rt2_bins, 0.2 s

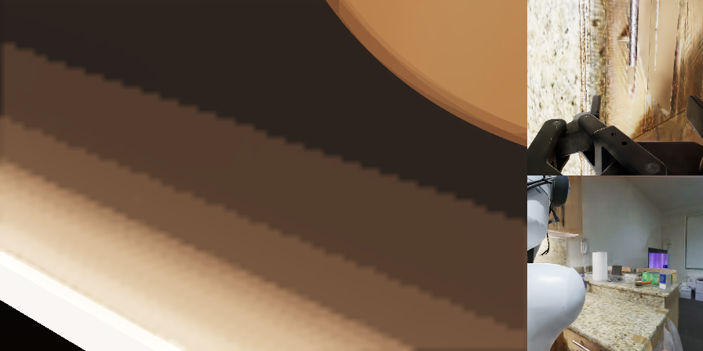R 267 323 -19, 70 -14 -70, -71 -1 -70, 80. Camera -23 871 741, 40 -67 -63, -86 -51 0

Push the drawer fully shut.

0 128 128 128 128 128 128 24
